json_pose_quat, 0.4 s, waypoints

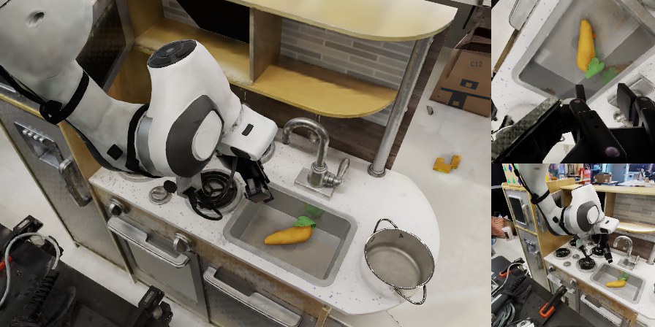R 642 -145 211, 24 -29 -92, 76 65 -1, 38. Camera 220 -361 832, 56 34 -76, 52 -85 0
{"arm": {"position": [0.642, -0.145, 0.211], "rotation": [0.175, 0.409, 0.892, -0.083], "gripper": 0.038}}

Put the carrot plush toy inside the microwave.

{"arm": {"position": [0.666, -0.165, 0.151], "rotation": [0.183, 0.400, 0.895, -0.080]}}
